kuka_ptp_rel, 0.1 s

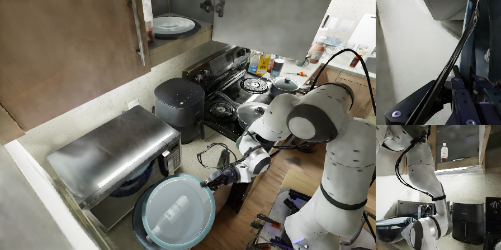R joints -2 20 -12 -155 106 78 99, 427 168 166, 45 88 16, 4 16 -99, 12. Camera 235 532 930, 43 -57 -70, -80 -60 0

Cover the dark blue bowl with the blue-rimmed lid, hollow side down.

PTP_REL {A1 -0.01, A2 0.03, A3 -0.01, A4 0.05, A5 -0.07, A6 -0.02, A7 0.08}
GRIP(0.0)
